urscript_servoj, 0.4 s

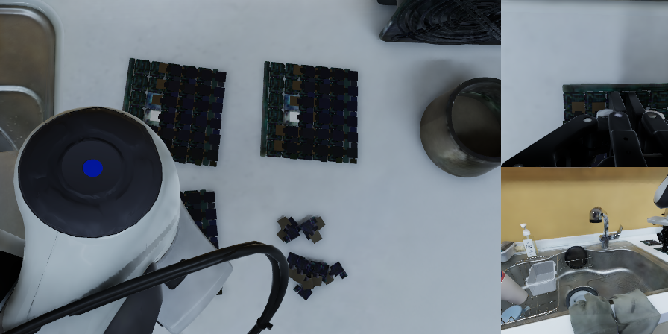R joints 5 16 -23 -125 9 140 63, 529 -174 19, 0 0 -100, 100 3 0, 8. Camera 453 -208 699, 23 -13 -97, -3 -99 12
servoj([0.0887, 0.2770, -0.4097, -2.1860, 0.1589, 2.4416, 1.1000])
rq_move(232)

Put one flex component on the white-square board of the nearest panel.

servoj([0.0889, 0.2737, -0.4091, -2.1908, 0.1574, 2.4434, 1.0914])
rq_move(163)
